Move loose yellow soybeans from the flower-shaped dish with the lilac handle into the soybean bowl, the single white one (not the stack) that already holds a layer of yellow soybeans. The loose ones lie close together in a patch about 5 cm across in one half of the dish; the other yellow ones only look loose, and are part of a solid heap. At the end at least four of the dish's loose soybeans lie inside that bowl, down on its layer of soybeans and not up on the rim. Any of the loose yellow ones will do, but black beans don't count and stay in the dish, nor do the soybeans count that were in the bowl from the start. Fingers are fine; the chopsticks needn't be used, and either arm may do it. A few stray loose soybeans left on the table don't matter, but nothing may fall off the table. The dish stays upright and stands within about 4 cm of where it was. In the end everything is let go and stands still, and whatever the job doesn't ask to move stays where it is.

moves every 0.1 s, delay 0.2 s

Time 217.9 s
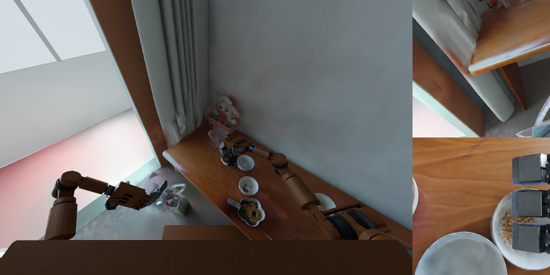C548 R537688371498583445478446419047e604633272 L402693338468526591594501533121e390641244 E500547

R497500510500502501500
R498501509499502501500
R499501508
R498503505
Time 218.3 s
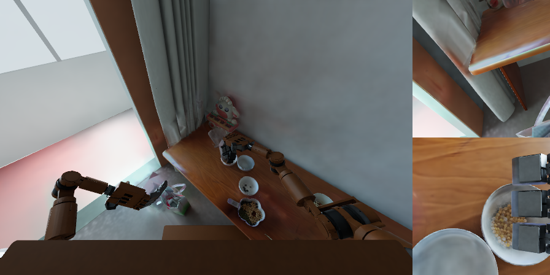C548 R536689376495583444477444420047e601631275 L402693338468526591594501533121e390641244 E500547

R499504503500501501500
R499504502
R499505502500500501500
R499505502
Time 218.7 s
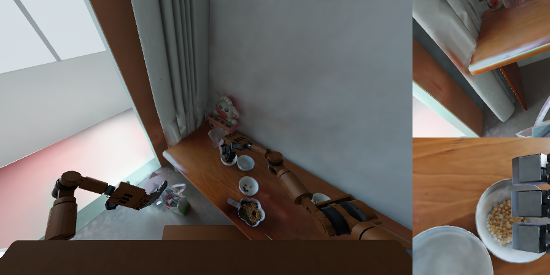C548 R536690377493583444476444420047e599630277 L402693338468526591594501533121e390641244 E500547

R499503502500500502500
R499503501
R499502501
R499502501
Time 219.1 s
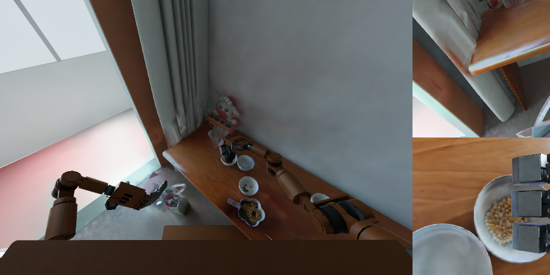C548 R536692378492583444477444420047e598629278 L402693338468526591594501533121e390641244 E500547

R500502500
R500502500
R499502500
R500503500
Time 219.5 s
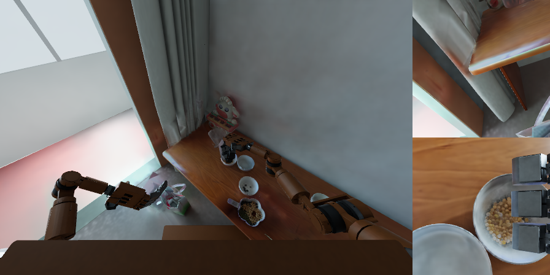C548 R536693378492583444477444420047e597629278 L402693338468526591594501533121e390641244 E500547

R500502501
R500503500
R499503500
R499502500
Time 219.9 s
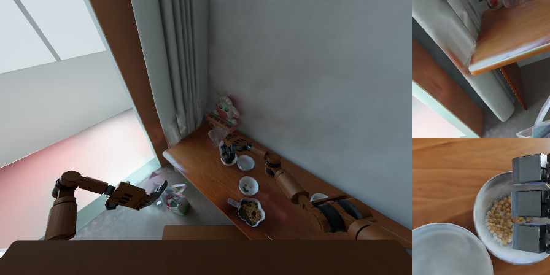C548 R536695378492583444477444420047e596629279 L402693338468526591594501533121e390641244 E500547

R500502500
R500503500
hold
hold
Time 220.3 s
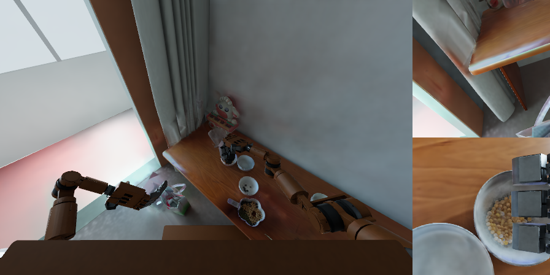C548 R536696378492583444477444420047e596629279 L402693338468526591594501533121e390641244 E500547

hold
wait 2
R502498498
R505496495
R504496495
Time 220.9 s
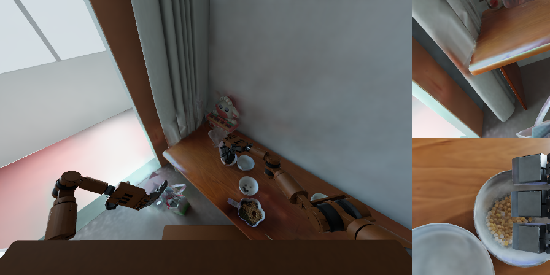C548 R535695378492583444478444420047e596629278 L402693338468526591594501533121e390641244 E500547

R505498495500500500510
R505498494500500500510
R505498495
R504499496
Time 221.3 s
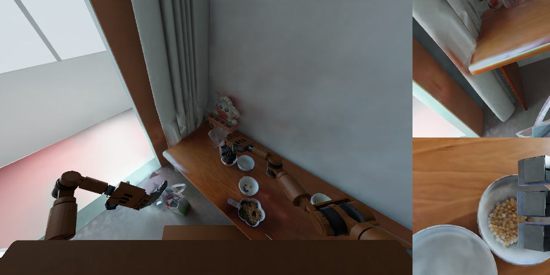C548 R537693377490583445478444420055e598630276 L402693338468526591594501533121e390641244 E500547

R504499497500500500509
R503499497500500500509
R500500500
R500500500
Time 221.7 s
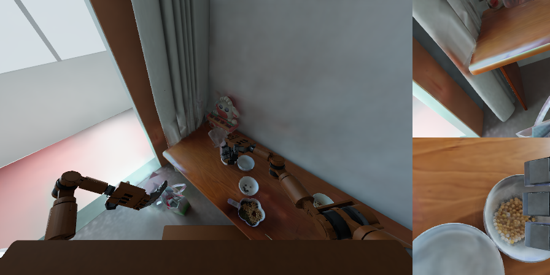C548 R539692375490583445478444420064e600632274 L402693338468526591594501533121e390641244 E500547

hold
hold
hold
hold
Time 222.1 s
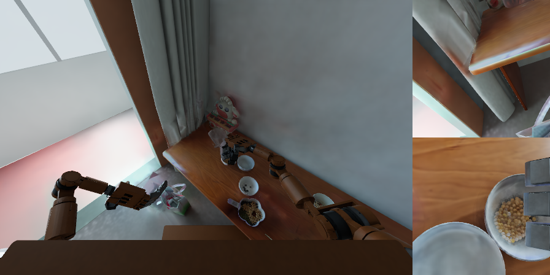C548 R539692375491583445478444420064e601632273 L402693338468526591594501533121e390641244 E500547

R505492494500500500517
R511484487500500500517
R511483487500500499505
R509485488
R506491488
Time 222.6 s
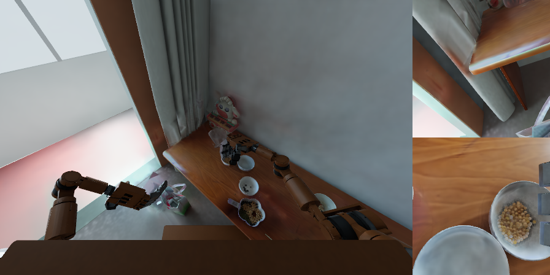C548 R541687371490582444478443421080e606634270 L402693338468526591594501533121e390641244 E500547

R505497487500498499500
R504498486
R503497487500498501500
R503498486500498501500
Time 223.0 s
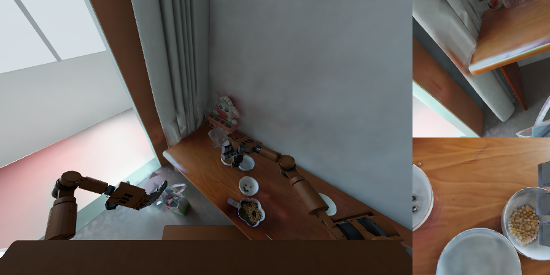C548 R543683366491582444479443420081e611635266 L402693338468526591594501533121e390641244 E500547

R503497486499498500500
R502498491
R503499491500498500500
R503498488
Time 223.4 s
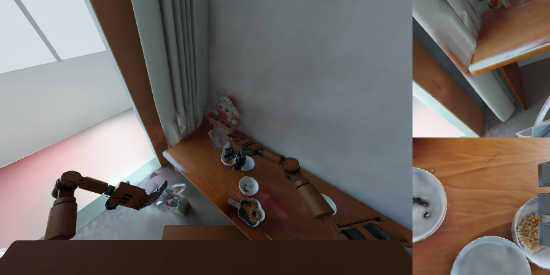C548 R544682361492582443481443420081e614636262 L402693338468526591594501533121e390641244 E500547

R503498486499498501500
R503498486
R503498486500498500500
R504499486500498500500
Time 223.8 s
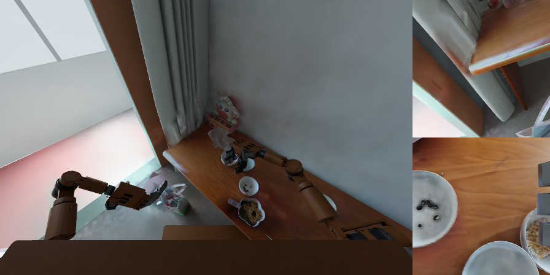C548 R545682355494581442484442420081e616637259 L402693337468526591594501533121e390641244 E500547

R504499487499498500500
R503498487
R503498487500498501500
R503499487
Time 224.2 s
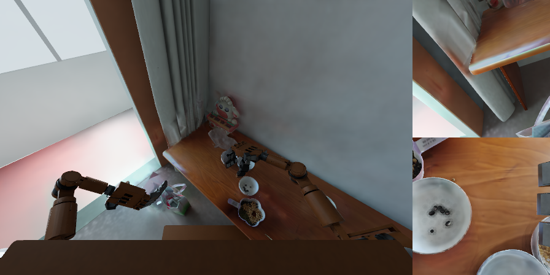C548 R546681350495581442486442420081e619637256 L402693338468526591594501533121e390641244 E500547

R504499486499498500500
R504498486
R504498486500498500500
R504500486499498501500
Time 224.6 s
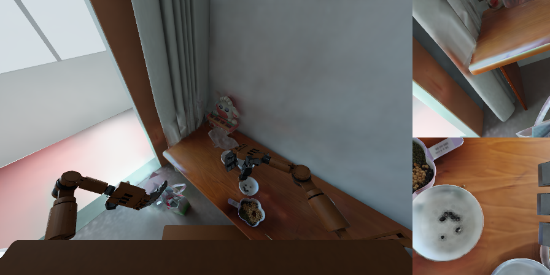C548 R547680344496581441489441420081e622638252 L402693338468526591594501533121e390641244 E500547

R504500487499498501500
R504499487
R504499486500498500500
R504499487499498500500
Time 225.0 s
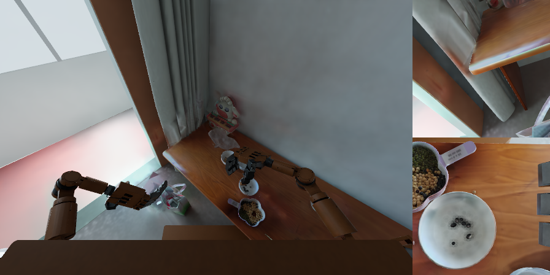C548 R549680338497580440492440420081e625638248 L402693337468526591594501533121e390641244 E500547

R504499486499498501500
R504499486
R503499488500498500500
R504500488500498500500
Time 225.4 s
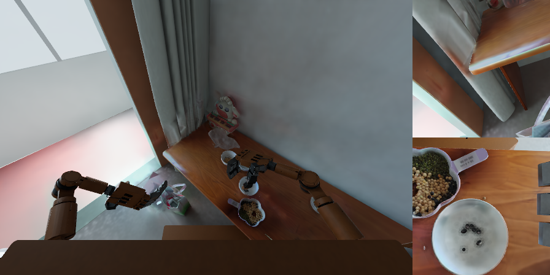C548 R551680332498580440494440421081e627637244 L402693338468526591594501533121e390641244 E500547

R505500487499498501500
R505500486
R504500486500498500500
R504500487500498500500
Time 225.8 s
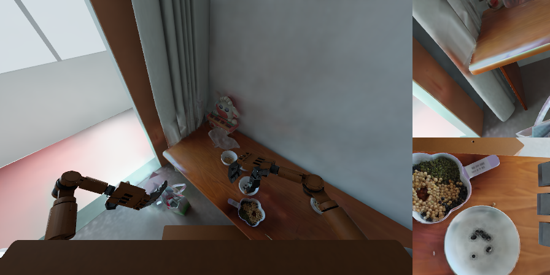C548 R552680327499579439497439421081e629637240 L402693337468526591594501533121e390641244 E500547

R505500486499498501500
R505500487
R504500487499498500500
R505501487
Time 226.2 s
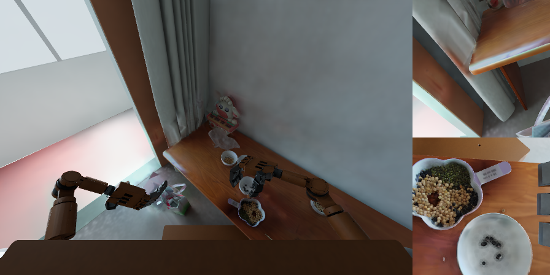C548 R554680322500579438499438421081e632636237 L402693338468526591594501533121e390641244 E500547

R506501487500498500500
R505501487500498501500
R504500487499498501500
R505500486
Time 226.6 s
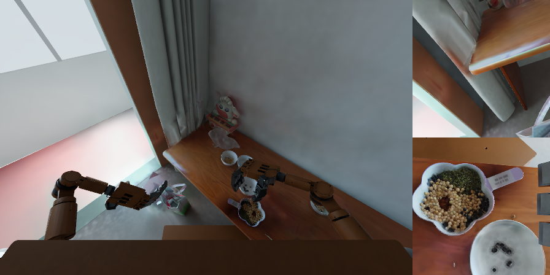C548 R556680316502579438502438421081e634635233 L402693338468526591594501533121e390641244 E500547

R505501488500498500500
R505502488
R505501487499498501500
R506501486
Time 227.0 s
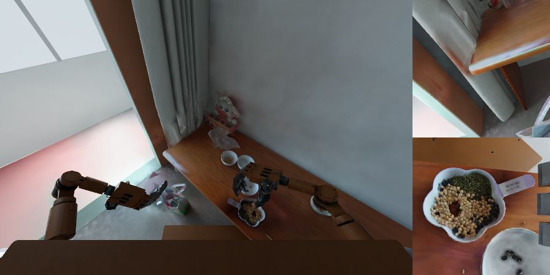C548 R558680311503578438504438422081e636634230 L402693338468526591594501533121e390641244 E500547

R505501487500498501500
R506501487500498500500
R505501486499498500500
R505502488
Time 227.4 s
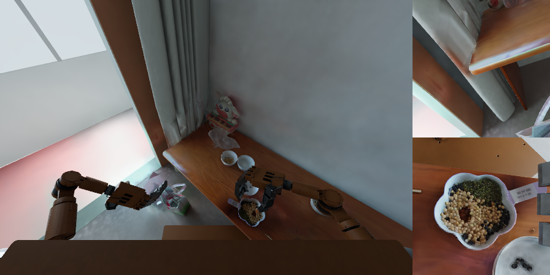C548 R561681305505578437507437423081e638633226 L402693338468526591594501533121e390641244 E500547

R506502488499498501500
R506502487
R505501487500498500500
R506502487500498500500
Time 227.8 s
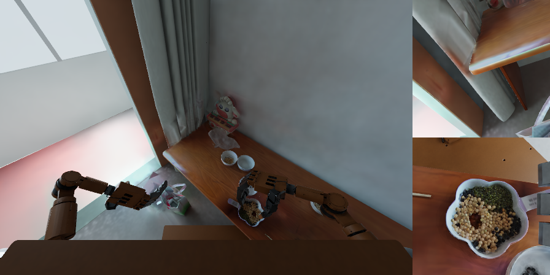C548 R563681299506577437510436424081e640632222 L402693337468526591594501533121e390641244 E500547

R506502488499498501500
R506502487
R505501488500498500500
R506502487499498500500
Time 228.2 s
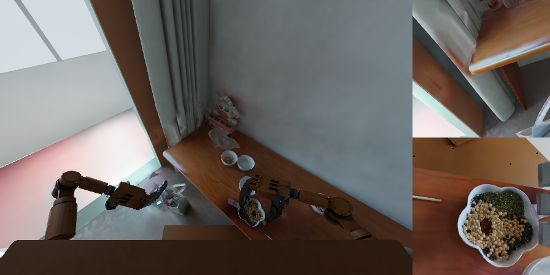C548 R565682294507577436512436424081e641630219 L402693337468526591594501533121e390641244 E500547

R506503487499498501500
R506503488500498501500
R506503488500498501500
R506503489499498500500
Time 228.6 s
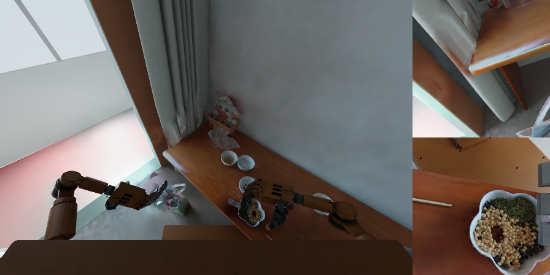C548 R568683289508577436515436425081e643629216 L402693338468526591594501533121e390641244 E500547

R505502489
R505502491500498500500
R504505494
R504506497
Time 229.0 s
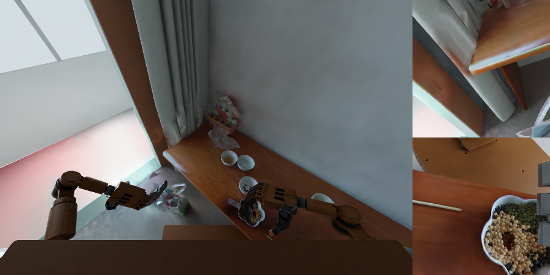C548 R570684285510576436517435426081e644628214 L402693338468526591594501533121e390641244 E500547

R503506497
R503506498
R503505499
R502505498
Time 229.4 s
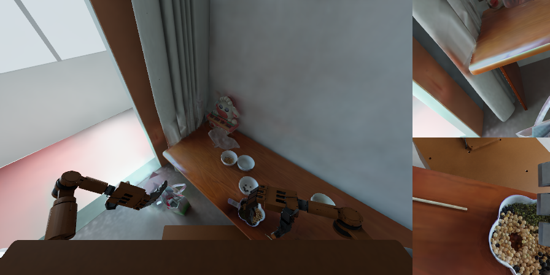C548 R572687283511576436517435426081e644627213 L402693338468526591594501533121e390641244 E500547

R501504498
R502504499
R501502499
R501502499
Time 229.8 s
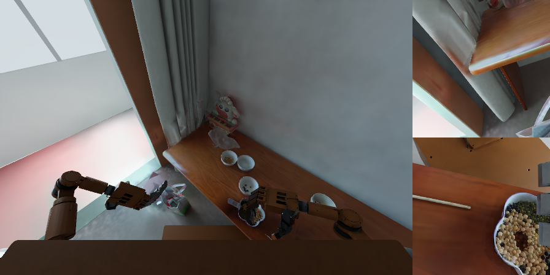C548 R573689283511576436517435426081e644627213 L402693338468526591594501533121e390641244 E500547

R501503500
R501503500
R500503500
R501503500
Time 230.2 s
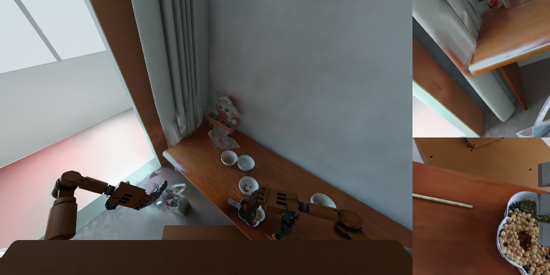C548 R574690282511576436517435426081e643627212 L402693338468526591594501533121e390641244 E500547

R501502500
R501502499
R501502499
R500503500
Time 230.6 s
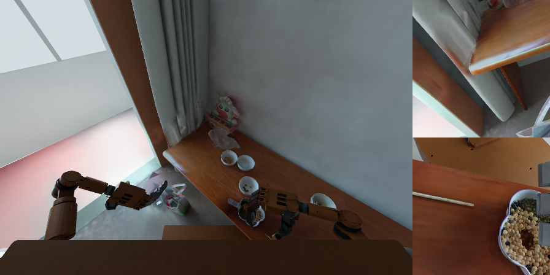C548 R574691282511576436517435426081e643628213 L402693338468526591594501533121e390641244 E500547

R500503500
R501502500
R501502500
R501503500
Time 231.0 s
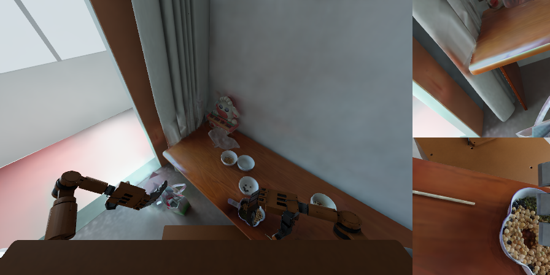C548 R574692282511576436517435426081e643628213 L402693338468526591594501533121e390641244 E500547

hold
hold
hold
hold
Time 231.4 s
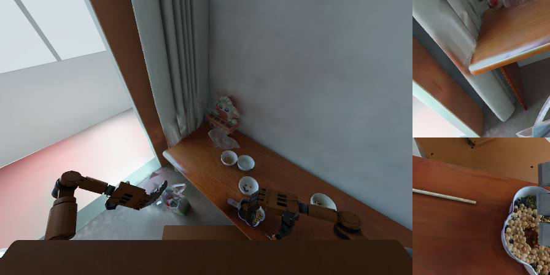C548 R575693282511576436517435426081e643628212 L402693338468526591594501533121e390641244 E500547

R504500498
R509501495
R509504495
R507506496
R504506498
R502506499
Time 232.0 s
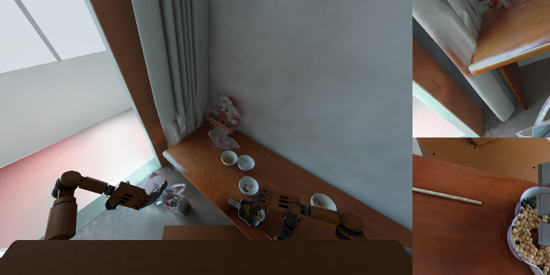C548 R577694280511576436518435426081e643627212 L402693338468526591594501533121e390641244 E500547

R501506500
R500506500
R500505500
R500504500
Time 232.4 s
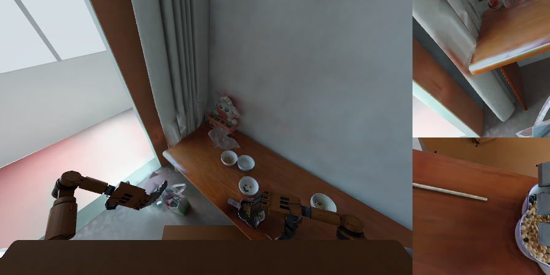C548 R578696280510576436518435426081e643628212 L402693338468526591594501533121e390641244 E500547

R498502501
R496501503
R496500503
R496500503
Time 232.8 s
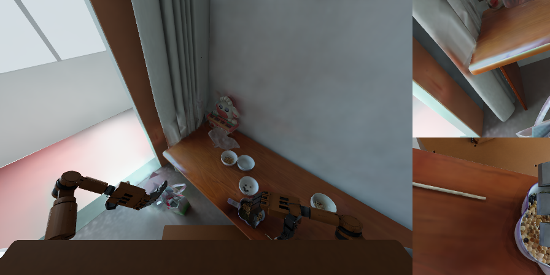C548 R578697281510576436518435426081e642628212 L402693338468526591594501533121e390641244 E500547

R495501503
R495501503
R495500503
R495500503
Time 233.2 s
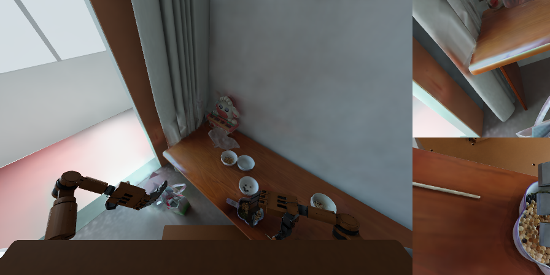C548 R576697282510576436518436426081e641629213 L402693338468526591594501533121e390641244 E500547

R495500503
R496500503
R498500502
R499501500
